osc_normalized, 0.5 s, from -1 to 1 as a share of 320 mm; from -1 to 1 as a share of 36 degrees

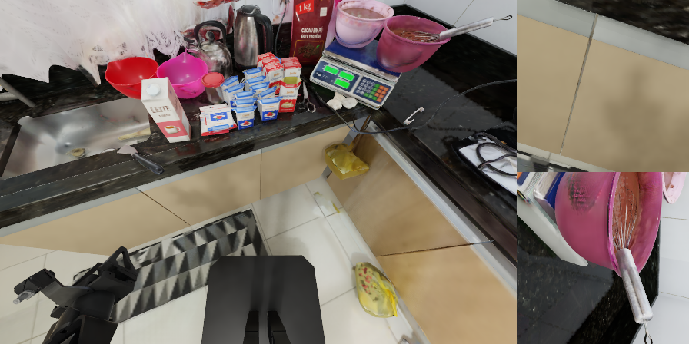R 627 -589 343, 85 23 -48, 47 8 88, 65. L 242 347 77, 77 38 -52, 55 -81 22, 54. Base. Camera 218 25 503, 50 0 -87, -1 -100 0

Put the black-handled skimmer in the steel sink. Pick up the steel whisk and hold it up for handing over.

[0.000, 0.000, 0.000, 0.000, 0.000, 0.000, -0.30, 0.000, 0.000, 0.000, 0.000, 0.000, 0.000, -0.08, 0.075, 0.011, -0.019]
